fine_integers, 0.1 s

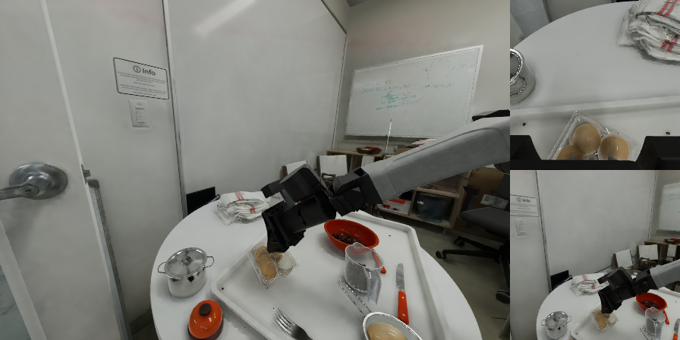R 618 196 89, 76 -2 -65, -2 -100 0, 36. Camera 411 535 400, 62 -74 -25, -76 -64 2
61837,19567,8913,28447,-254,13082,3597

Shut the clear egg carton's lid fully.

62000,19694,9881,28453,-308,13287,3618
